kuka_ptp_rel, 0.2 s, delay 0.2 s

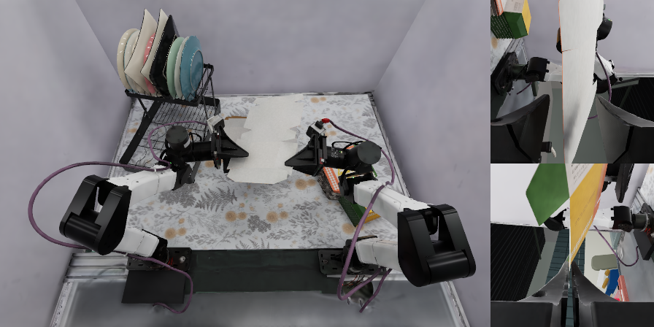R joints 11 73 27 66 -72 110, 202 -88 291, 10 99 10, 0 10 -100, 2. L joints -23 83 36 49 62 -93, 235 29 258, 10 -99 2, 2 2 100, 52. Camera -140 6 849, 52 3 -86, 2 -100 -2

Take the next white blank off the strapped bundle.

R: GRIP(0.0)
L: PTP_REL {A1 0.01, A2 -1.44, A3 1.77, A4 -3.37, A5 -0.12, A6 -0.16}
L: GRIP(37.2)
